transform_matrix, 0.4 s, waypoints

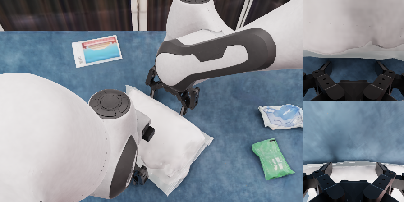R 504 -70 26, -22 13 -97, -59 -81 3, 85. L 328 60 8, -5 2 -100, -58 -82 1, 85. Camera 81 -6 817, 48 -2 -88, -4 -100 0
right matrix: 0.780 -0.587 -0.218 0.504 -0.573 -0.809 0.126 -0.070 -0.250 0.026 -0.968 0.026; gripper: 0.085
left matrix: 0.815 -0.577 -0.053 0.328 -0.577 -0.816 0.021 0.060 -0.055 0.013 -0.998 0.008; gripper: 0.085

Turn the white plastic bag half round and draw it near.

right matrix: 0.864 -0.307 -0.398 0.502 -0.279 -0.952 0.128 -0.032 -0.418 0.001 -0.908 0.017
left matrix: 0.948 -0.305 -0.094 0.319 -0.303 -0.952 0.033 0.029 -0.100 -0.003 -0.995 0.015
